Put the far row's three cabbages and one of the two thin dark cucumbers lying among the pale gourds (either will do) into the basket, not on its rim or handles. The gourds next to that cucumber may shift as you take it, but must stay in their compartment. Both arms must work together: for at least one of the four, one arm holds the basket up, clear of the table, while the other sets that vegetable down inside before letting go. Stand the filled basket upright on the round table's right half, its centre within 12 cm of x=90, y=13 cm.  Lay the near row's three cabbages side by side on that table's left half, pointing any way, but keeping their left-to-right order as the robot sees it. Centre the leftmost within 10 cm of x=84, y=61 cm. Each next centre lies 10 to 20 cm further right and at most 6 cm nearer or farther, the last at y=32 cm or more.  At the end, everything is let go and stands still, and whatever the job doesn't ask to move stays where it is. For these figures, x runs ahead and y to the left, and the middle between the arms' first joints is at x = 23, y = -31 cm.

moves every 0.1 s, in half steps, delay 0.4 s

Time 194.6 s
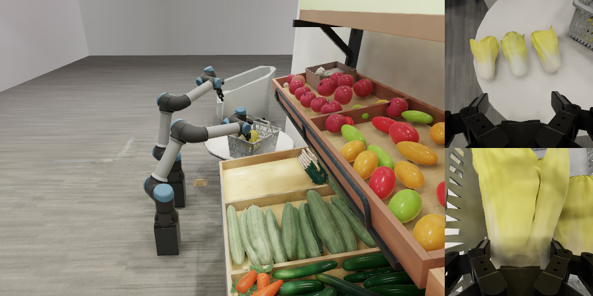C526 R542742774512593534574514434069 L502691878542590509497511401085

R500508494
R500508494
R500510494
R498510494
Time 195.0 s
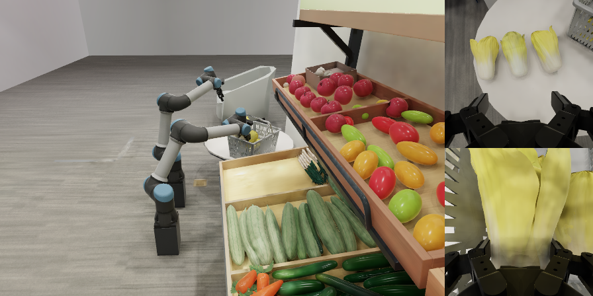C526 R542744774512593534574514434069 L502691878542590509497511401085

R497510493
R497510493
R500510494
R500510494
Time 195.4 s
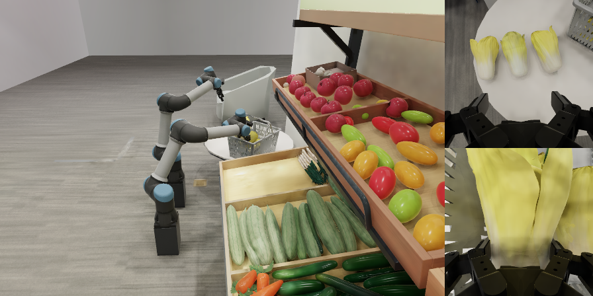C526 R541746774512593534574514434069 L502691878542590509497511401085

R500510494
R500508494
R500508494
R500508494
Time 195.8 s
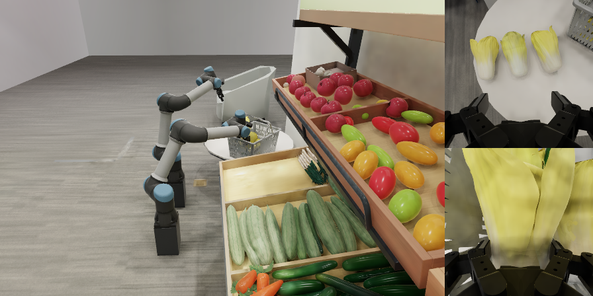C526 R541748773513593534574514434069 L502691878542590509497511401085

R500510494
R500500500
hold
hold
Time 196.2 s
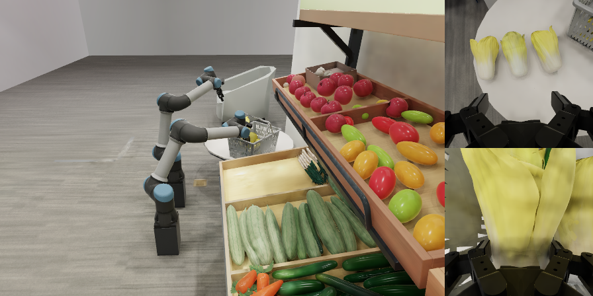C526 R541749773513593534574514434069 L502691878542590509497511401085

R499506496
R499506498
R499504498
hold
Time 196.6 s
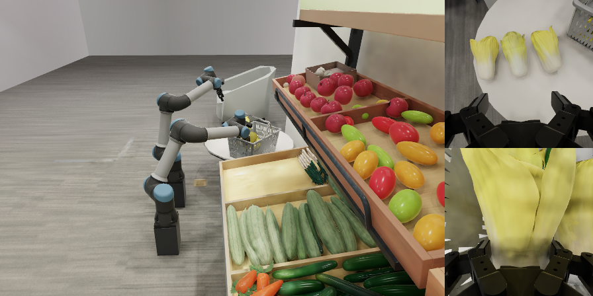C526 R541748773513593534574514434069 L502691878542590509497511401085

hold
hold
R501502497502500499516
R501502497502500499516
